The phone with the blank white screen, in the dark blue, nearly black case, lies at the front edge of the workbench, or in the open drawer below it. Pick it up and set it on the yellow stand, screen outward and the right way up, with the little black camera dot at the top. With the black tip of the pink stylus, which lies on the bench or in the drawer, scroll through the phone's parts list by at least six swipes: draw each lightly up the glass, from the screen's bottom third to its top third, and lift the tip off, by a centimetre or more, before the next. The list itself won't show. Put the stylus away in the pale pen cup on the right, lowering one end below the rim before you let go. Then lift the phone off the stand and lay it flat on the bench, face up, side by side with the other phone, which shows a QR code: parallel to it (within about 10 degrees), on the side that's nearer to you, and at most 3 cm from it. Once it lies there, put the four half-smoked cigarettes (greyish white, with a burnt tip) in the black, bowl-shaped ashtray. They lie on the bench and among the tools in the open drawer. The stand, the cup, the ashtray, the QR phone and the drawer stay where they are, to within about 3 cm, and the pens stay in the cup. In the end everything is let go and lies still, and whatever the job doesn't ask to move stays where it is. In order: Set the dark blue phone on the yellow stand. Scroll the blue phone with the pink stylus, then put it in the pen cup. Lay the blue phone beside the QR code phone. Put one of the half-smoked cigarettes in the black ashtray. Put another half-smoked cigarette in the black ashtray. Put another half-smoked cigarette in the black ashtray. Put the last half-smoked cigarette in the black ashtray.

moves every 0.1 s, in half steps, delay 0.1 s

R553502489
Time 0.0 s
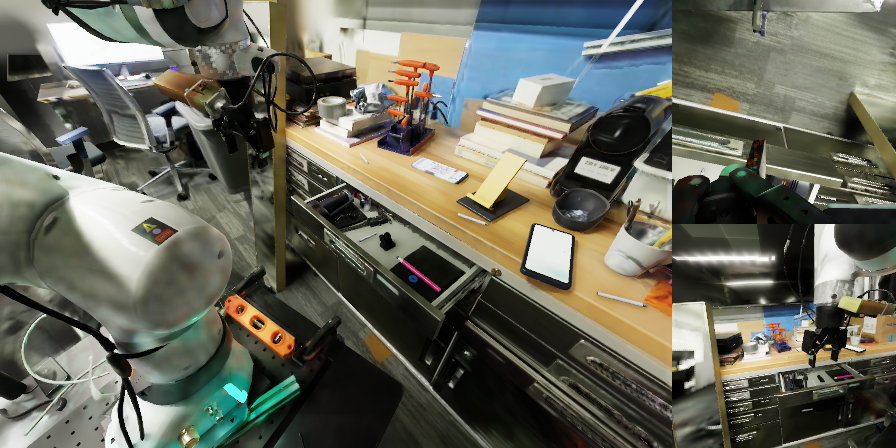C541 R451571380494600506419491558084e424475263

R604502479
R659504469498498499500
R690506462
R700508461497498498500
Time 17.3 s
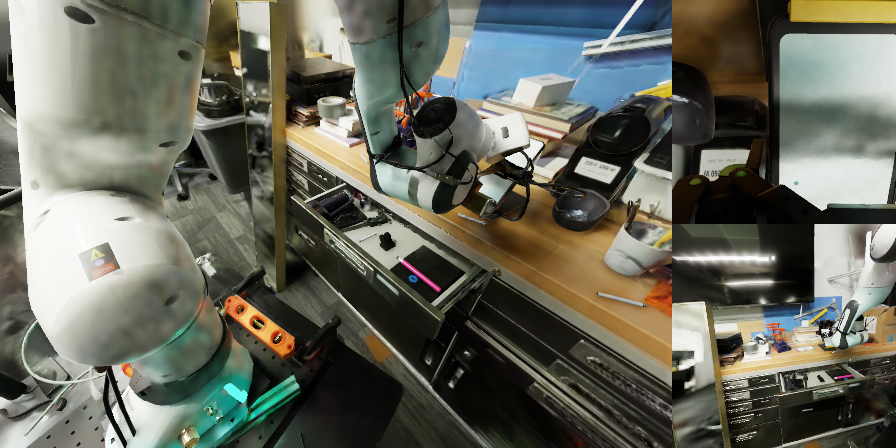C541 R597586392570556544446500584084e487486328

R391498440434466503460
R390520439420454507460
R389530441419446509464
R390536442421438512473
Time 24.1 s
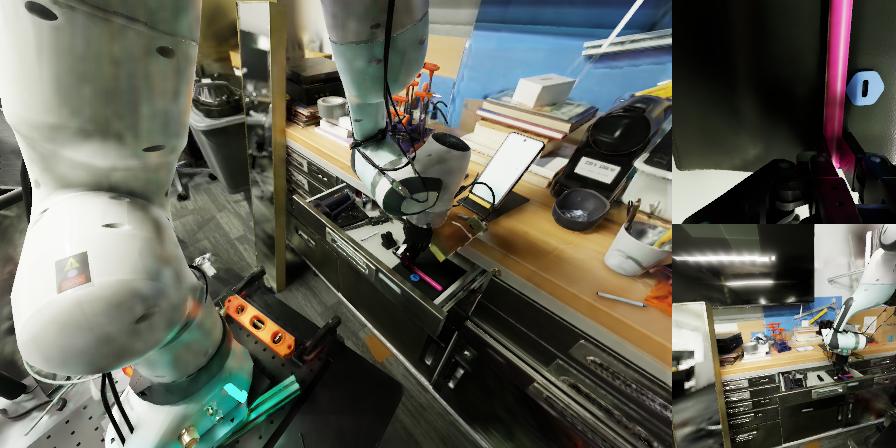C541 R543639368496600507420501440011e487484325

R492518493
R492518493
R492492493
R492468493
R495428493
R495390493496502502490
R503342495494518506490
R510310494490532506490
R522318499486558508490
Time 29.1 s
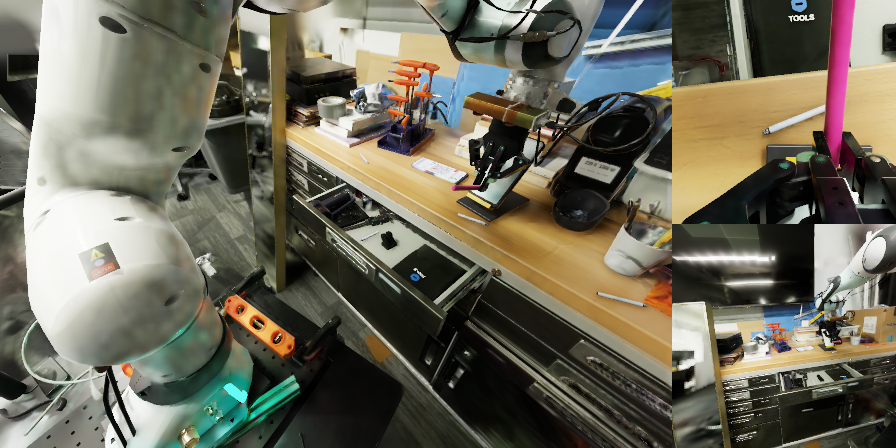C541 R578590381478597487448500585010e492492332

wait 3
R509506505
R519512511
R524518514
R529522517
R529520514
R525516512
R521510512
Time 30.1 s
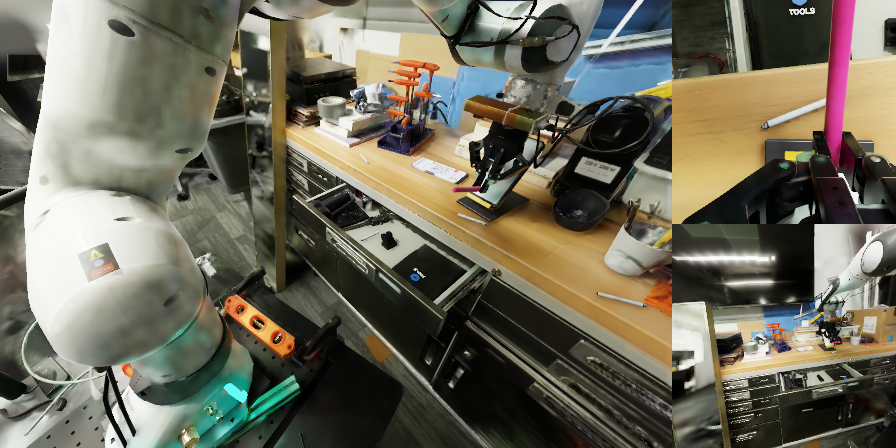C541 R580592382479597486448500585010e493493333

R519506511
R515502511
R511502509
R511502509
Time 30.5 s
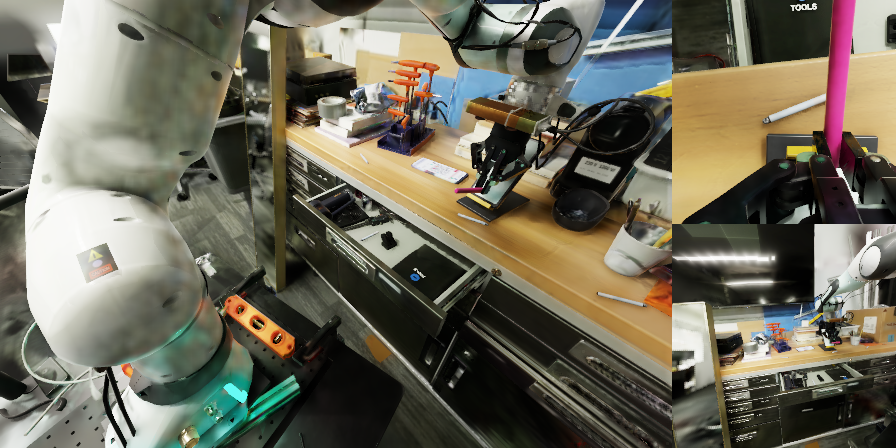C541 R581592382478597486448500585010e494495333

R511502509
R511502509
R511502509
R511502509
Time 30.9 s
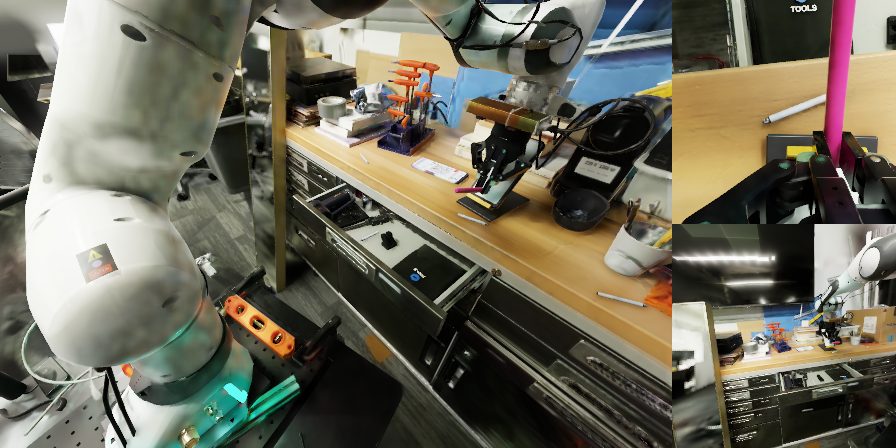C541 R581592382478596486448500585010e494495334

R520488514502500497490
R527474520506500494490
R538460526508500491490
R545450530509500489490
R548446532510500487490
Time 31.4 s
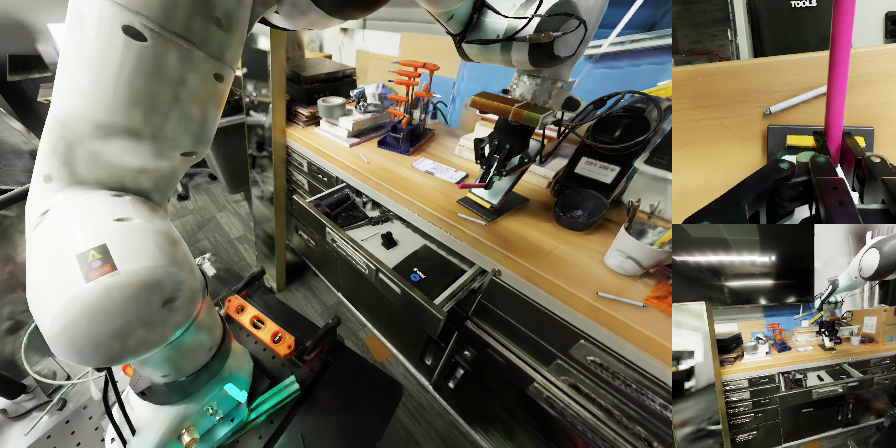C541 R583589383479597487447500585010e494495334

R550444533511500485490
R550444533511500485490
R552442534512500484490
R551440536512500484490
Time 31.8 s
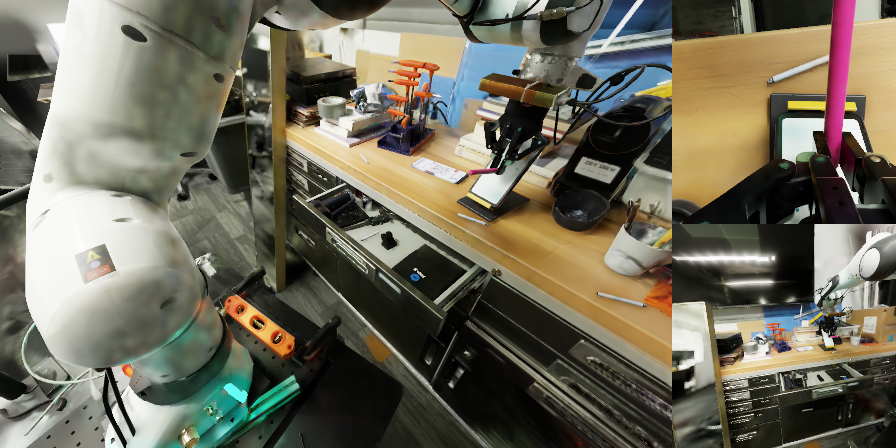C541 R589580386485598491447500585010e495495333

R553440537513500482490
R513444514504500498490
R475448491495500513490
R440500468488500525490
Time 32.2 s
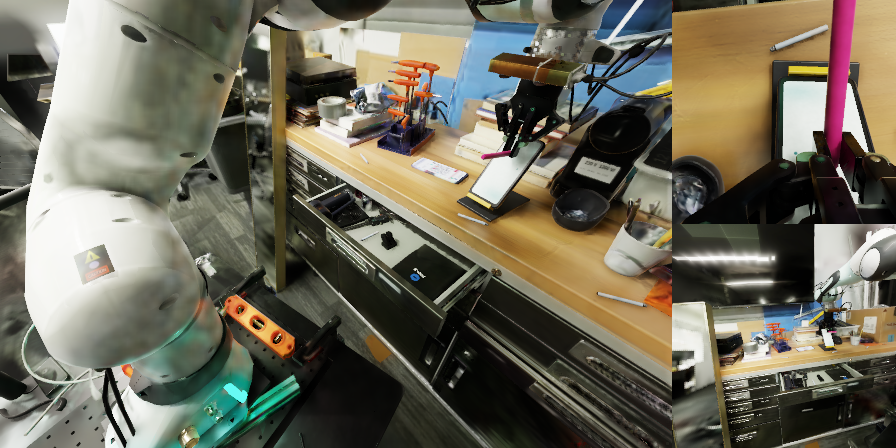C541 R592571388489599493447500585010e495495333

R421550457484502532490
R424604459484502528490
R428640461487502523490
R451622477493502512490
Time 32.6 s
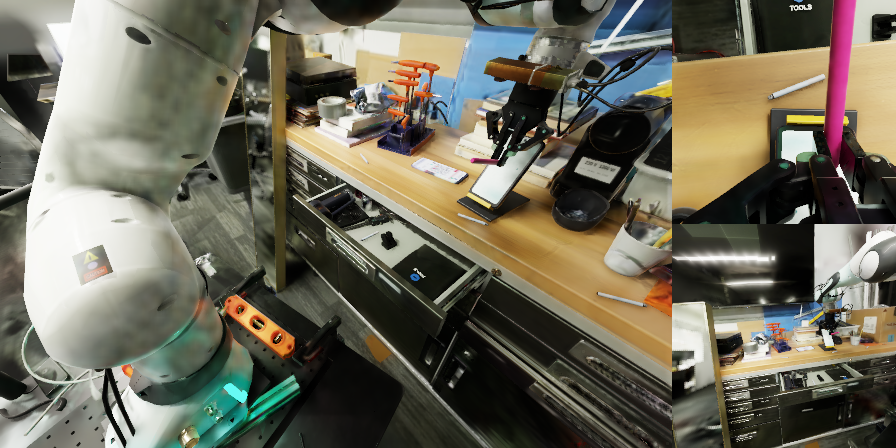C541 R583582383475596485447499585010e496497333

R474590490499502502490
R495540501504500493490
R504502509506500490490
R520480518508500486490
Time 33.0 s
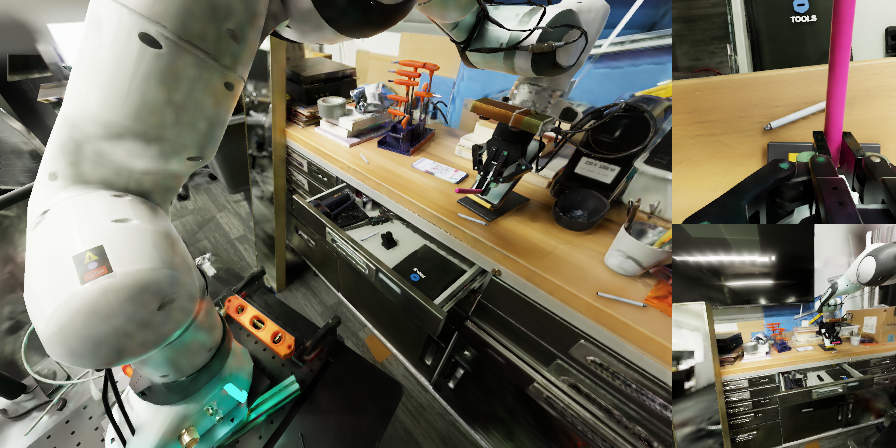C541 R581593381473595484448500585010e497498334

R530468524510500483490
R539456529511500481490
R544448532511500481490
R549442535512500479490
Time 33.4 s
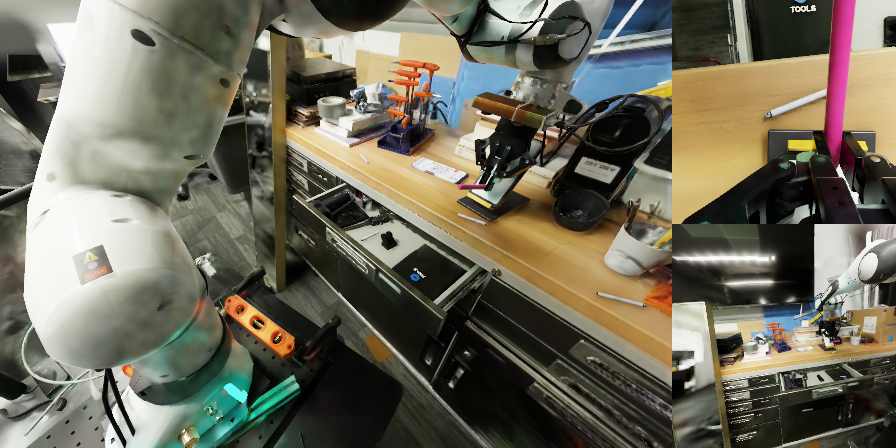C541 R583590383477596486448499585010e496497334

R551438536512500479490
R552438534511500481490
R552436534511500481490
R553436533511500481490
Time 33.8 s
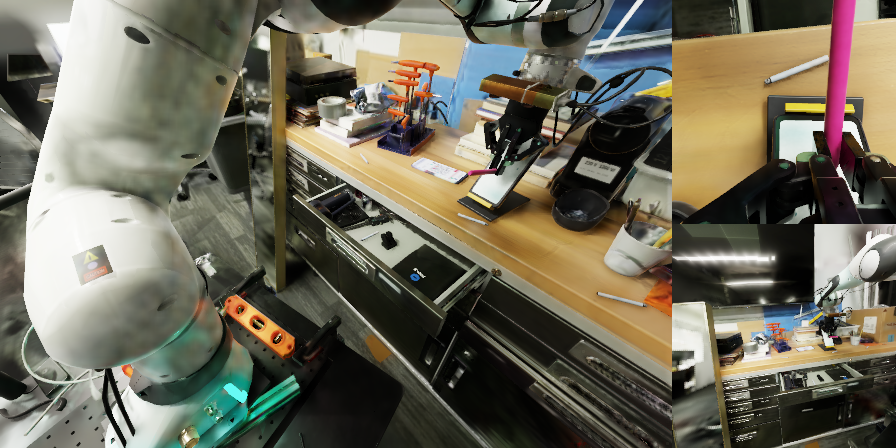C541 R588581386484598490447499585010e495496333

R553436533511500481490
R516440509503500495490
R477444487494500510490
R439498465486502524490
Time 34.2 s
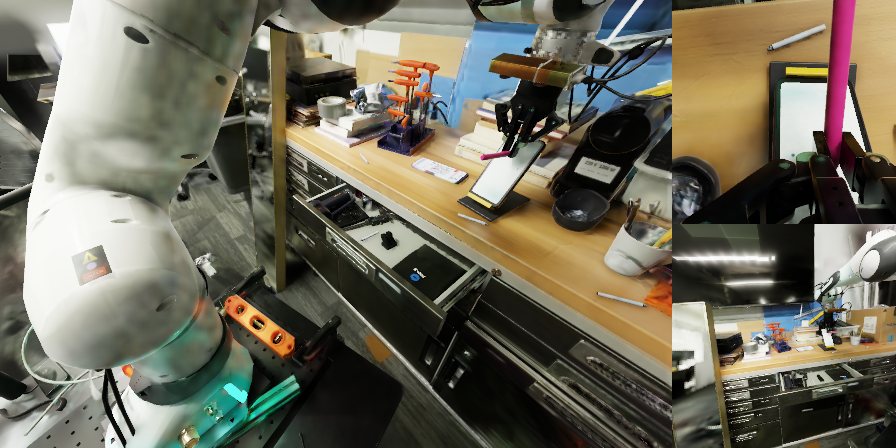C541 R593573389489599494447499585010e496496333

R419546451482502531490
R423602453482502527490
R427638458485502522490
R450620474491502511490
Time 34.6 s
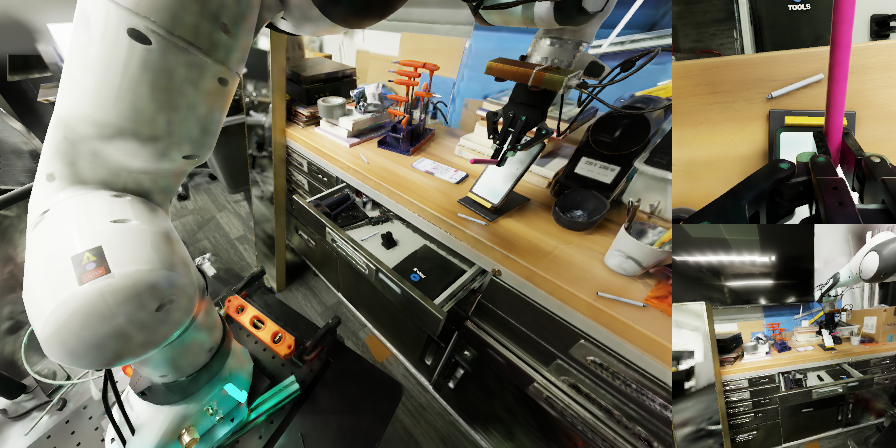C541 R583582383475596486447499585010e496497333

R473590487498502499490
R494540499502500492490
R503504506504500489490
R517478514506500485490
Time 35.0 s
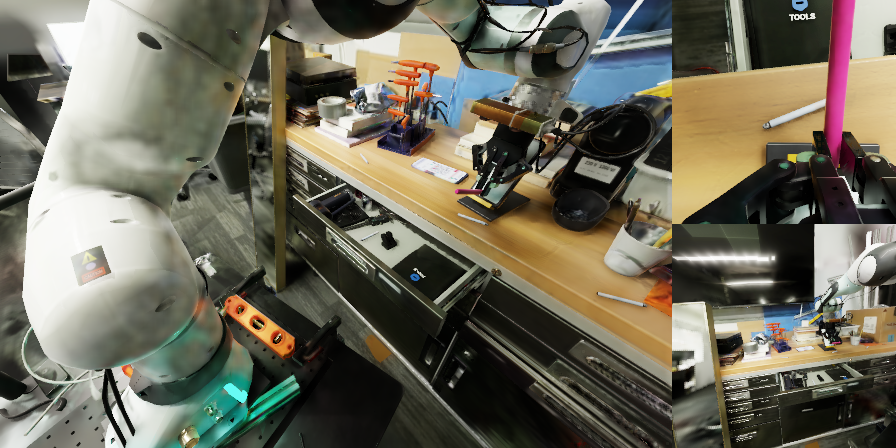C541 R581593381473595485448499585010e497498334

R526466522507500483490
R537454528508500482490
R542446531509500480490
R547440531509500480490
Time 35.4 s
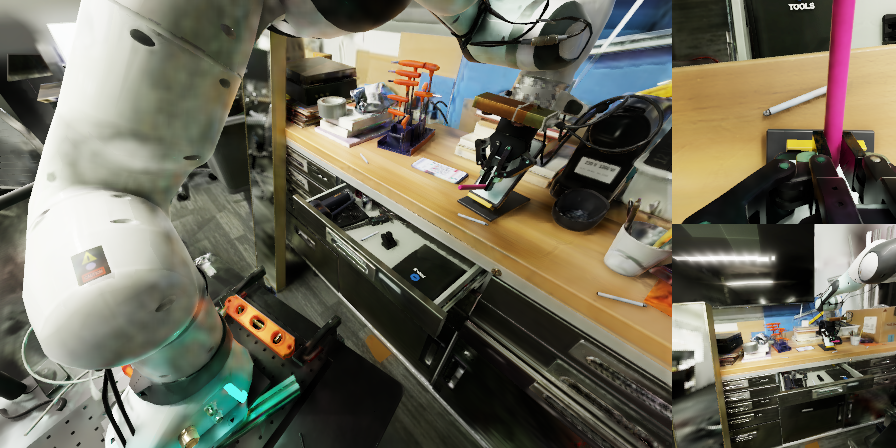C541 R583590383477596487448499585010e496497333

R548438532509500480490
R548438532509500480490
R549436531509500480490
R550436529509500480490
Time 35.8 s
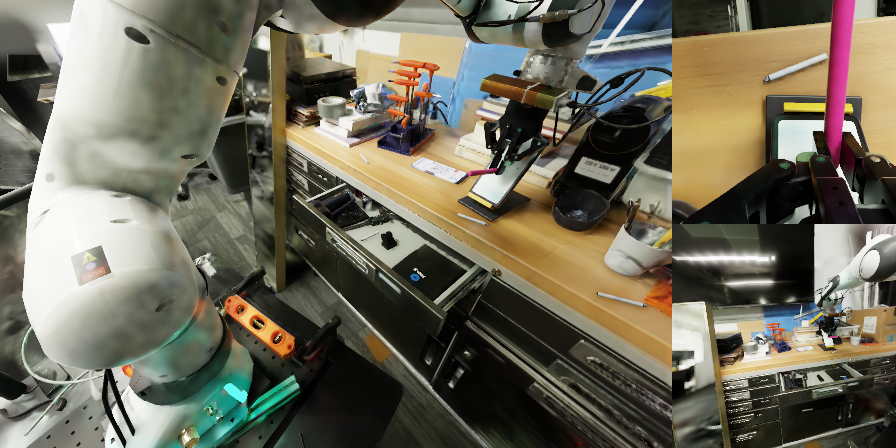C541 R588581387484598491447499585010e496496333

R553436528509500480490
R514440504500500496490
R476442482492500509490
R440496461484502523490
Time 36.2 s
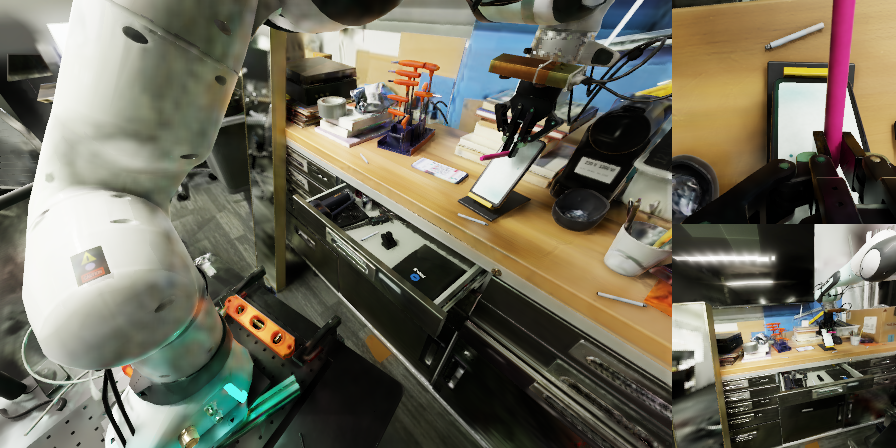C541 R593573389489599494447499585010e496496333

R419546449480502530490
R422600451482502527490
R427636454484502521490
R451620469490502510490
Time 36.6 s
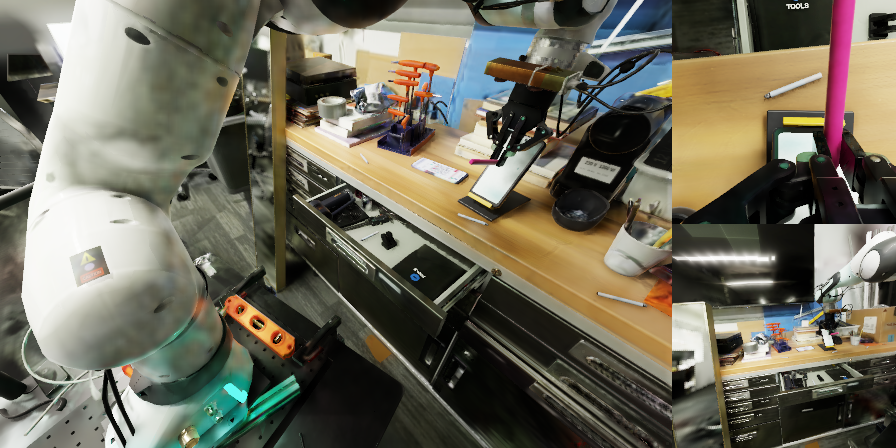C541 R584579384476596487447498585010e496496333

R474590485496502500490
R496542500501500491490
R507506508503500488490
R508492509503500488490
